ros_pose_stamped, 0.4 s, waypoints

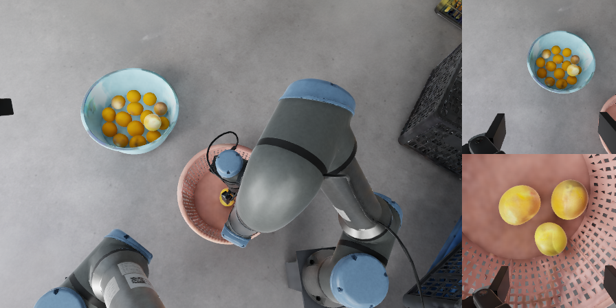R 310 -127 178, -5 -19 -98, 61 -78 12, 88. L 377 380 777, 48 0 -88, -1 -100 -1, 88. Camera 71 -5 1323, 31 -8 -95, -11 -99 5
right_pose: {position: {x: 0.3099, y: -0.1270, z: 0.1776}, orientation: {x: 0.942, y: 0.319, z: -0.055, w: 0.084}}
right_gripper: {position: 0.0876}
left_pose: {position: {x: 0.3775, y: 0.3805, z: 0.7775}, orientation: {x: -0.968, y: 0.006, z: -0.249, w: 0.001}}
left_gripper: {position: 0.0876}

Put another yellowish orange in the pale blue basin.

right_pose: {position: {x: 0.2999, y: -0.1577, z: 0.0460}, orientation: {x: 0.897, y: 0.439, z: -0.034, w: 0.037}}
